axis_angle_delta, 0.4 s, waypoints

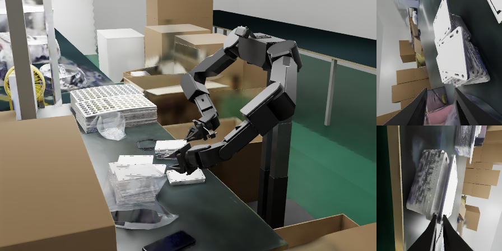R 330 -80 56, 90 24 -37, 36 9 93, 8. L 553 337 156, 60 -73 -34, -23 25 -94, 37. Camera 1004 1740 836, -33 -88 -34, -94 35 0

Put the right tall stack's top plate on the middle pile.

right position: 0.1 0.0 0.1; rotation: -0.01 -0.97 0.22 0.2; gripper: 0.8
left position: -0.2 1.4 -0.9; rotation: -0.17 -0.64 -0.75 2.5; gripper: 3.8
